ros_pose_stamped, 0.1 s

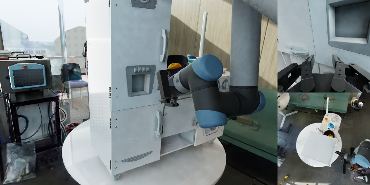R 552 -171 420, 74 -43 -51, 44 -26 86, 43. Camera 175 471 638, 59 -76 -28, -78 -62 3
pose: {position: {x: 0.5521, y: -0.1707, z: 0.4198}, orientation: {x: 0.755, y: 0.432, z: 0.245, w: 0.428}}
gripper: {position: 0.0425}

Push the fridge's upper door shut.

pose: {position: {x: 0.5341, y: -0.1643, z: 0.4344}, orientation: {x: 0.756, y: 0.434, z: 0.242, w: 0.427}}
gripper: {position: 0.0829}
